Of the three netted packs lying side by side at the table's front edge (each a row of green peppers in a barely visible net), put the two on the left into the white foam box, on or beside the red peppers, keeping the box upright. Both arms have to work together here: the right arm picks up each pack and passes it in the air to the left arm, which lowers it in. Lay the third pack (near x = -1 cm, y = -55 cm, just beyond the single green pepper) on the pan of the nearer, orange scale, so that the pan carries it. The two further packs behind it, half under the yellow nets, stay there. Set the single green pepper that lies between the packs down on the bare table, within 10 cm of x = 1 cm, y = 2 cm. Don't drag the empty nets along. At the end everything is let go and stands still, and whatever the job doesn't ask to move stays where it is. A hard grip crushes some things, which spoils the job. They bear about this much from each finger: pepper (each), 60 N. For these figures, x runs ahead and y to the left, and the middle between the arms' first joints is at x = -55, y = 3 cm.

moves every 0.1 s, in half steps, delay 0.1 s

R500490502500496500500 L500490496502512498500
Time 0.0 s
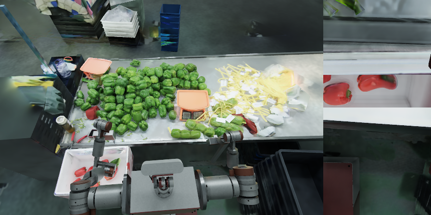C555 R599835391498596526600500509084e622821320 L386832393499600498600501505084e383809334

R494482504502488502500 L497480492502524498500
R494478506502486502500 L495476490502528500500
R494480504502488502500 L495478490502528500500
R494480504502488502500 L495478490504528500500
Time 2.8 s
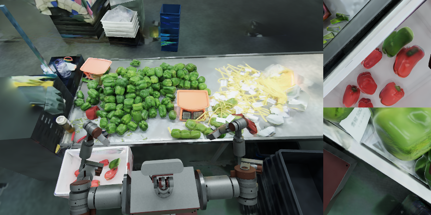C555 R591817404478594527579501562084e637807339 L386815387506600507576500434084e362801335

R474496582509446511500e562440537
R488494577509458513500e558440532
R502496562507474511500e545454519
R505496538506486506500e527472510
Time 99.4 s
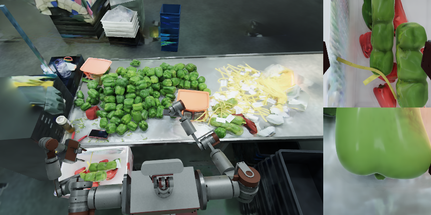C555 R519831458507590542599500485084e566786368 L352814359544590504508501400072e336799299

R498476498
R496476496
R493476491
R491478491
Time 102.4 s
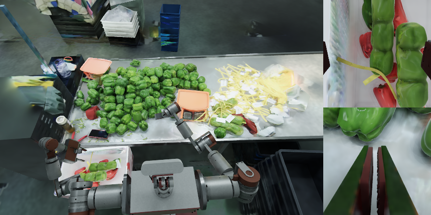C555 R497821448490588546597500523003e560787364 L352814359544590504508501400072e336799299

R474510502502482502500
R476512504502484500500
R476512504502484500500
R476510502502484500500
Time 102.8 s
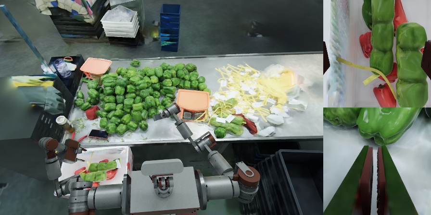C555 R491823448483587545594500535003e560788364 L352814359544590504508501400072e336799299

R476510502500484500500
R476512504500482502500
R476512504502484502500
R476510504502484500500
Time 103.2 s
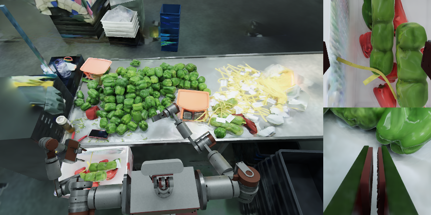C555 R486825449477587544589500547003e560787364 L352814359544590504508501400072e336799299

R478512504502484500500
R480514505502488502500
R490522503500494500500
R498524504
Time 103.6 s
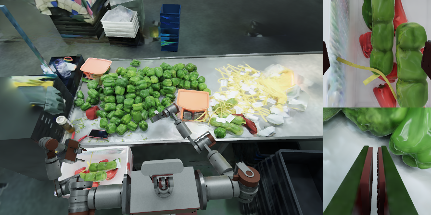C555 R482829450472586542584500555003e559787364 L352814359544590504508501400072e336799299

R498526506
R500526504
R500526504
R500526504
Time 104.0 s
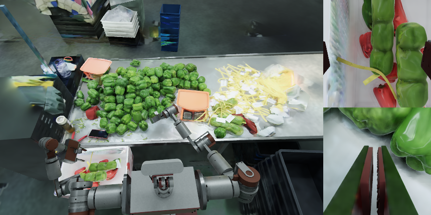C555 R481834451473586542583500555003e559787364 L352814359544590504508501400072e336799299

R500526506
R500526506
R507516509
R515508513
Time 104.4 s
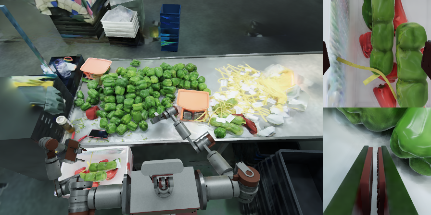C555 R481839453473586542583500555003e559788363 L352814359544590504508501400072e336799299

R521504516
R523502518
R521500518
R521500518
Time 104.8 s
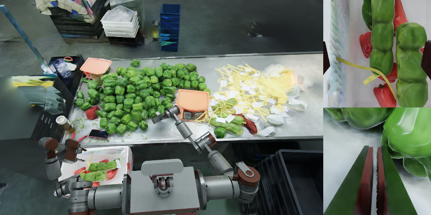C555 R485840455472587541583500556002e561788364 L352814359544590504508501400072e336799299

R514494505
R505488490
R499488484
R495488480
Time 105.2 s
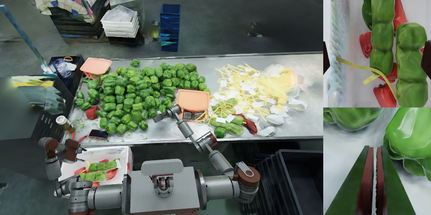C555 R487838455472586542583500556002e562788365 L352814359544590504508501400072e336799299

R497482484
R503480488
R505478490
R505476492
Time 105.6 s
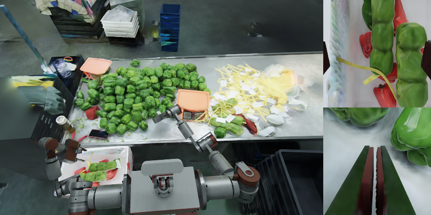C555 R487834452472586542583500556002e563789364 L352814359544590504508501400072e336799299

R505476492
R507476492
R507476492
R505476492
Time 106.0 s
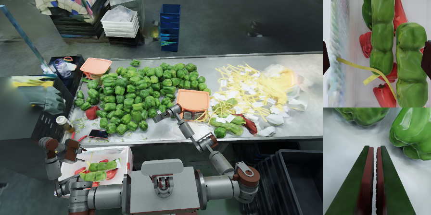C555 R488829450472587542583500556002e564790364 L352814359544590504508501400072e336799299

R505476490
R505476490
R505476492
R505476492
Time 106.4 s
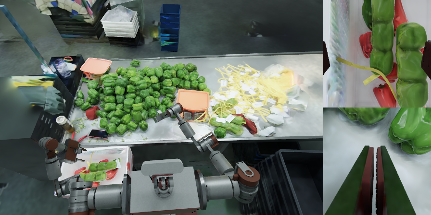C555 R489824448472587541583500556002e565790364 L352814359544590504508501400072e336799299

R507476492
R507476492
R502486494
R500496498
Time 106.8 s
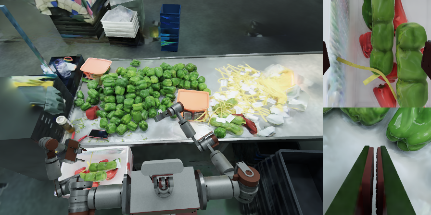C555 R490819447472587542583500556002e565789365 L352814359544590504508501400072e336799299

hold
hold
R505496492500494500540
R507494484500490500540
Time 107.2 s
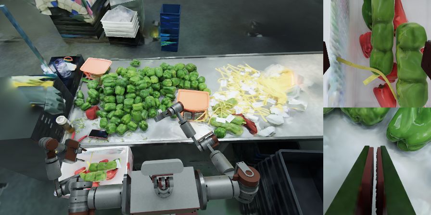C555 R490819446472587542583500556012e565789365 L352814359544590504508501400072e336799299

R505496490498494500540
R505496490498494500540
R507496486500492500528
R507496488500494498509
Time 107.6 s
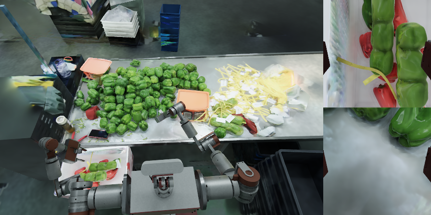C555 R492817444470587540579500561079e567790365 L352814359544590504508501400072e336799299

R505496488498494498500
R505494490498494500500
R505496490500494500500
R505498490
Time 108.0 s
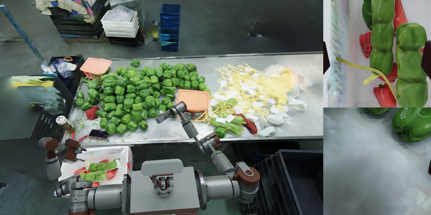C555 R493816441469587538577500564083e569790365 L352814359544590504508501400072e336799299

R505498492500496500500
R505496492498494500500
R502496494
R502498494500496500500
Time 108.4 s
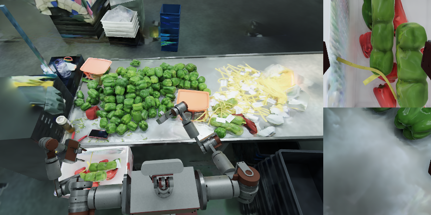C555 R494816440468588536575500567083e570791365 L352814359544590504508501400072e336799299

R502498494
R502498496500498498500
R502498496
R502498496500498500500
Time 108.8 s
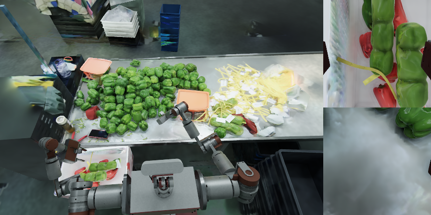C555 R494815439468588535573500568083e570791365 L352814359544590504508501400072e336799299

R502498496
R502498496500496500500
R502498496e492504493
R502500496e492504493
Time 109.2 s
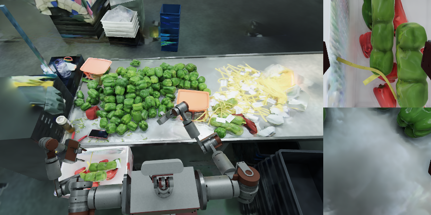C555 R495815438467588535572500570083e571791365 L352814359544590504508501400072e336799299

R500500496500498500500
R502498496500496500500
R502498496
R502498496498498500500
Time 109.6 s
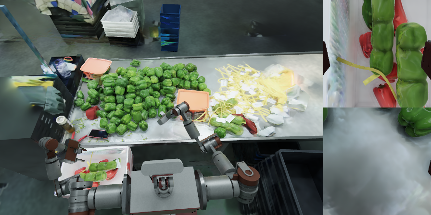C555 R495814437466588534571500571083e570792365 L352814359544590504508501400072e336799299

R500498496
hold
hold
hold
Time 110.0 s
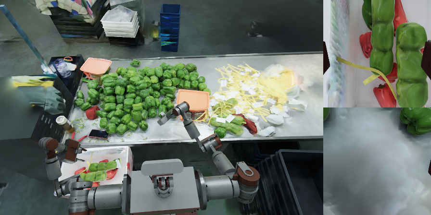C555 R495814436466588533570500571083e571792365 L352814359544590504508501400072e336799299

hold
R514500499500496498500e510500503
R553496494494486496500e537500513
R597488485490476495500e569500521
R636476476488468495500e598498525
R659466463488460495500e615494524
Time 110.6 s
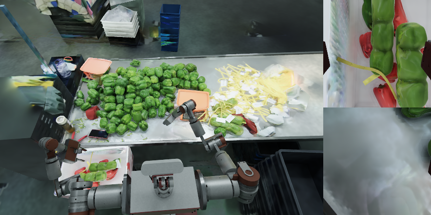C555 R509813433465591524559502581083e581792368 L352814359544590504508501400072e336799299

R670454452490454497500e621490519
R673448442494452498500e624486511
R653450441498456498500e610484504
R622460449498466498500e586486500
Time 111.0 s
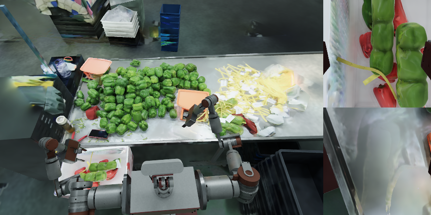C555 R544803422462592505527506596083e604790371 L352814359544590504508501400072e336799299

R577476465500480498500e552490498
R529490488500492498500e520496499
R506498498
hold
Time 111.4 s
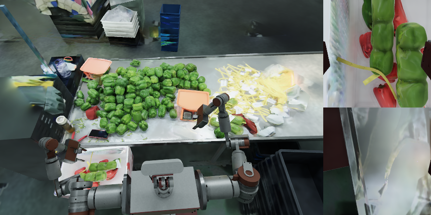C555 R558798416463593500515506599083e615788371 L352814359544590504508501400072e336799299

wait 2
R502502500e502502498
R514506505500496498500e506500498
R527512510500492496500e512498499
R543518513500488494500e520496499
R555520516501484492500e524494500
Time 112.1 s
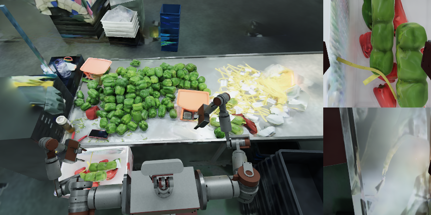C555 R561800417465594498509505599083e617787371 L352814359544590504508501400072e336799299

R567524519499482492500e528490500
R573526517497480492500e530490498
R581526514497478492500e534488498
R585526510496476494500e536490497
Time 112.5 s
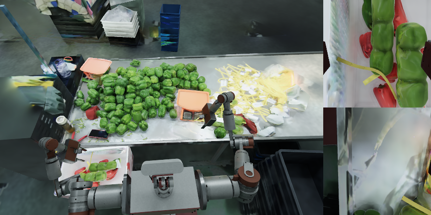C555 R575805421471595492494506600084e623785371 L352814359544590504508501400072e336799299

R592526507494476496500e536488495
R592526503492478495500e536488495
R588522500492478497500e534488494
R586520496492478499500e534488494
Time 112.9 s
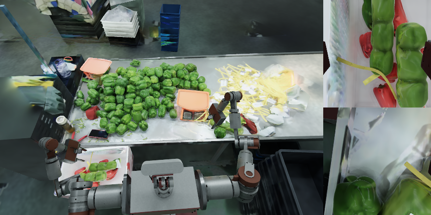C555 R594811422477596483475511596084e630783370 L352814359544590504508501400072e336799299

R581518492494480500500e533488492
R571516489494482502500e529490494
R561512488494484502500e524490496
R549508491494488502500e518492497
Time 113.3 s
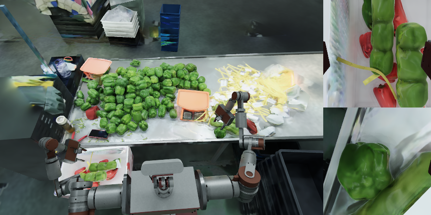C555 R610814420479595475460515590084e636781369 L352814359544590504508501400072e336799299

R537506493496492502500e514494497
R520504495e508498497
R508502499e504498498
hold
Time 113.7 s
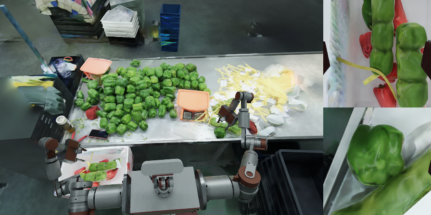C555 R617815419480594472455516588084e639779368 L352814359544590504508501400072e336799299

hold
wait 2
R500510498500492500500
R498520496500486500500
R496524496500484500500
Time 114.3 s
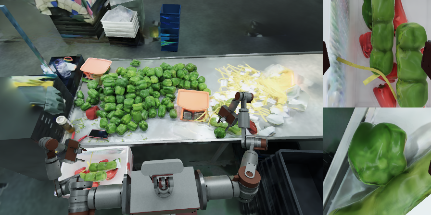C555 R617817419481594471452517586084e639780368 L352814359544590504508501400072e336799299

R496526496500484500500
R496524496500488500500
R496524496500490500500
R498526496500492500500
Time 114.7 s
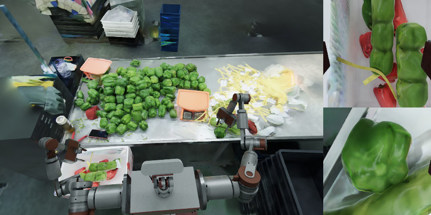C555 R617822418484594470443517581084e638781367 L352814359544590504508501400072e336799299

R500526496498494500500
R502524496
R502524496
R502526496e491518491
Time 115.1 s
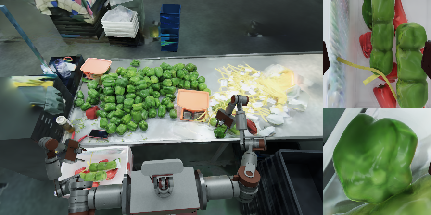C555 R616827417485594468440517578084e638783366 L352814359544590504508501400072e336799299

R502526496e491518491
R500526496
R502524496
R502518498
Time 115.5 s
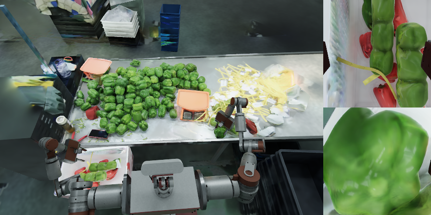C555 R617832416485594468440517578084e637786364 L352814359544590504508501400072e336799299

R502512498
R502510498
R500506500
R500502500502498500460
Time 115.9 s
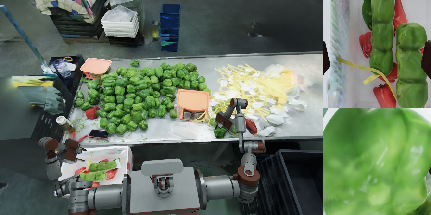C555 R617835416485594468440517578084e637787363 L352814359544590504508501400072e336799299

R500502500502498500460
R500502500500500500460
R500500500500500500460
R500500500500500500460
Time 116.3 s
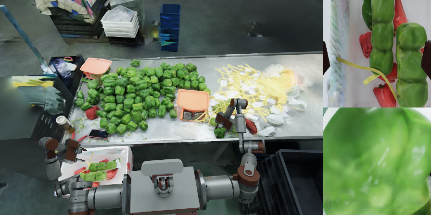C555 R617835416485594468440517578082e637787363 L352814359544590504508501400072e336799299

R500490500
R500478500
R498474498
R498474496
R498474494e494502502
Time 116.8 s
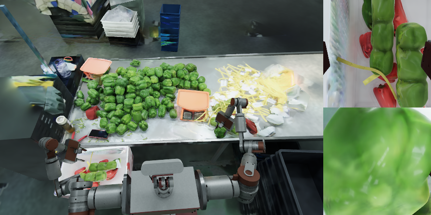C555 R617831415486594468440517578082e637786364 L352814359544590504508501400072e336799299

R497474492e494502502
R497476492
R497476490
R497476492
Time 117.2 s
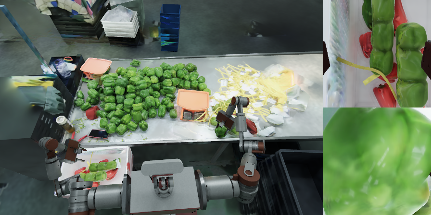C555 R617826414486594468440517578082e637786364 L352814359544590504508501400072e336799299

R497476492
R499476492
R499474492
R497474492
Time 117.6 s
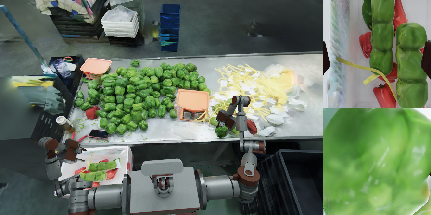C555 R616821412486594468440517578082e637785364 L352814359544590504508501400072e336799299

R498486494e508494501 Le500500500
R498486494
R500490496e510492501 Le500500500
R498486496
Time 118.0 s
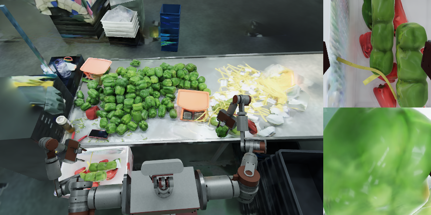C555 R616817410486594468440517578082e639784364 L352814359544590504508501400072e336799299

R498488496e510492501 Le500500498
R498486496
R500490498
hold
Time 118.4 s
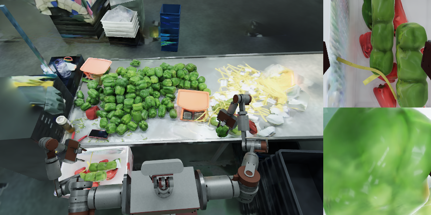C555 R615815409486594468440517578082e640783365 L352814359544590504508501400072e336799299

hold
hold
R490502505e492502503
R460508521502508500490e469506512
R421518540504518500490e440512522
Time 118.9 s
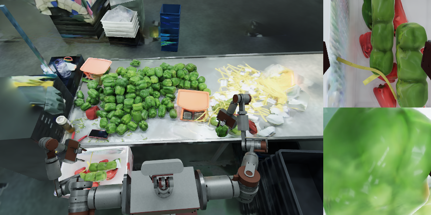C555 R613814410485594469441517579082e638783366 L352814359544590504508501400072e336799299

R384524554506524498490e414514528
R349528559506528500490e388516530
R319530559506530502490e364514528
R298528548502534502490e350510519
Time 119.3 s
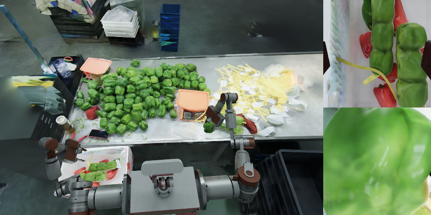C555 R587820422480595476458514590082e618786371 L352814359544590504508501400072e336799299

R283524533500534502490e343506509
R278520516500534502490e340500496
R282514498498530504490e347496485
R295510483496528504490e357490476
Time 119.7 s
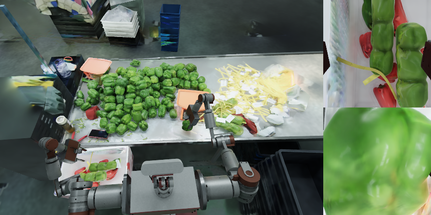C555 R542825429473595483485513598082e587787372 L352814359544590504508501400072e336799299

R317506473496524504490e376486471
R348502467496518502490e398486471
R386500470496512502490e426488475
R431498481498506502490e457492483
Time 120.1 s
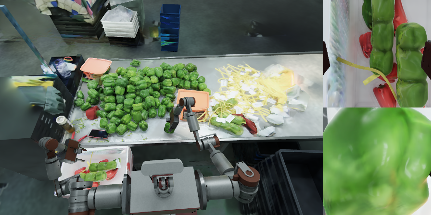C555 R507826424469594484501517599082e563784367 L352814359544590504508501400072e336799299

R474498492e484498493
R496500498
hold
hold
